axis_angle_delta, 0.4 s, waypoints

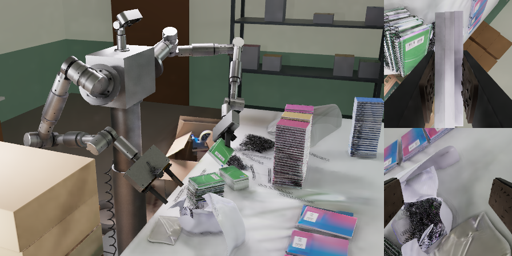R 370 -449 200, 78 0 -63, -32 -86 -40, 78. L 428 27 195, 26 -88 -39, 64 -15 75, 17. Camera 890 -1678 922, -32 88 -34, 94 34 0

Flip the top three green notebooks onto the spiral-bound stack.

right rotation: -0.52 -0.83 0.20 0.1; gripper: 7.7
left position: 0.9 -3.7 -0.8; rotation: -0.05 -0.70 -0.71 32.3; gripper: 0.0
